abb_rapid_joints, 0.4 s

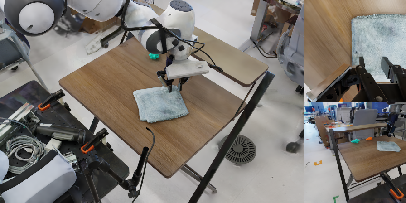R joints -15 40 1 -96 -1 137 -75, 659 -156 81, 0 1 -100, -88 47 1, 35. Camera 39 -724 930, 45 50 -74, 74 -67 -1
MoveAbsJ [-14.8,40.3,1.2,-96.4,-1.4,137.1,-75.0], vmax, fine, tool0;
g_MoveTo 35.2;

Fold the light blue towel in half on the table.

MoveAbsJ [-15.1,50.4,1.0,-86.1,-1.7,136.8,-75.6], vmax, fine, tool0;
g_MoveTo 35.7;
